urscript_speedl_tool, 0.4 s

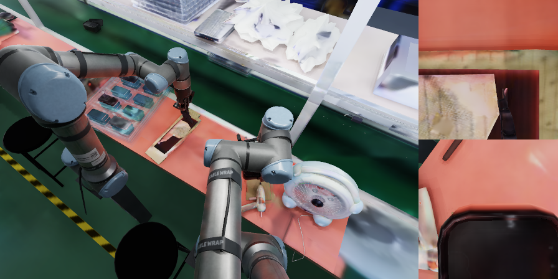R 177 762 361, 0 100 0, -11 0 99, 69. L -123 828 717, 0 100 -1, 59 0 81, 9. Camera 944, -1 84 55, 100 1 0

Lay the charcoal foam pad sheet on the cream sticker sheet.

speedl(in_tool([0.000, 0.000, 0.000, 0.00, 0.00, 0.00]), a=5) # right
rq_move(169) # right
speedl(in_tool([-0.001, -0.041, 0.015, 0.00, 0.00, 0.00]), a=5) # left
rq_move(255) # left
